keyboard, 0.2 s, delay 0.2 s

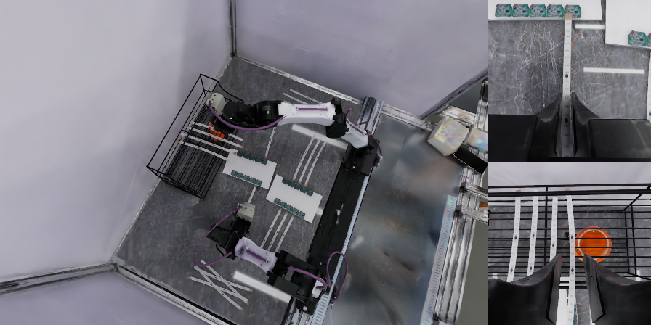R -99 920 453, -77 54 33, 40 2 92, 29. L 10 1103 137, 30 51 81, 94 1 -35, 9. Camera 1142, 1 95 31, 100 -1 0

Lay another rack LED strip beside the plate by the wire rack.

R> f1 L> x9
